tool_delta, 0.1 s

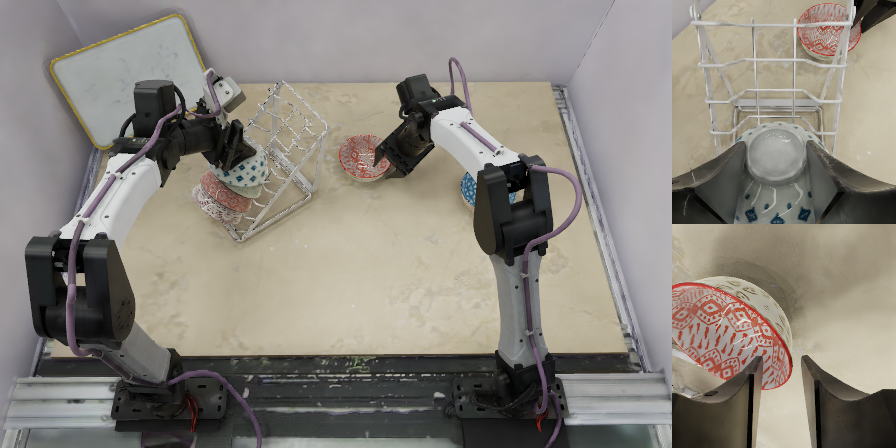R 113 902 640, -20 93 31, 70 35 -62, 31. L -170 755 596, 69 44 57, 63 1 -78, 48. Camera 963, 1 87 48, 100 -1 0

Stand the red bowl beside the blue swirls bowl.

R497505507499499501469 L489499510500490499457
